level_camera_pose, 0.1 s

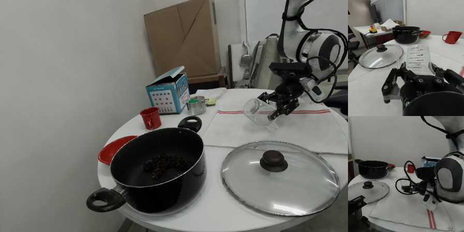R 237 308 578, -88 34 -34, -36 2 93, 78. Camera 362, -9 39 92, 98 22 0
R559577394412534466464502593078

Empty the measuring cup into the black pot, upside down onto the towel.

R560580395412533465463500593038
